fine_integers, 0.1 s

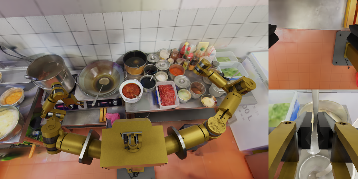R 461 -809 436, 6 -88 -48, -100 -5 -4, 7. L 359 483 276, 2 -1 -100, 3 -100 1, 91. Camera -181 -10 1428, 52 -1 -85, -5 -100 -2
46131,-80949,43584,16002,-15608,9918,700,35901,48326,27577,31329,398,302,9100

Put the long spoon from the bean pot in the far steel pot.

46138,-81019,43045,16030,-15636,9910,0,35909,48307,27599,31314,404,308,9100
